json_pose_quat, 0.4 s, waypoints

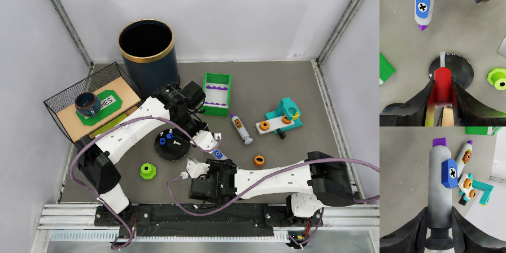R 156 -69 118, 79 1 -61, 59 -25 77, 32. L 222 51 192, -15 -38 -91, -78 62 -13, 22. Camera -157 31 965, 48 3 -87, 1 -100 -3
{"right": {"position": [0.156, -0.069, 0.118], "rotation": [0.267, 0.707, 0.553, 0.352], "gripper": 0.032}, "left": {"position": [0.222, 0.051, 0.192], "rotation": [0.153, 0.414, -0.886, 0.143], "gripper": 0.022}}

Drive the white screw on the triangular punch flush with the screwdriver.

{"right": {"rotation": [0.266, 0.707, 0.553, 0.352], "gripper": 0.000}, "left": {"position": [0.224, 0.117, 0.189], "rotation": [0.107, 0.645, -0.747, 0.126], "gripper": 0.000}}
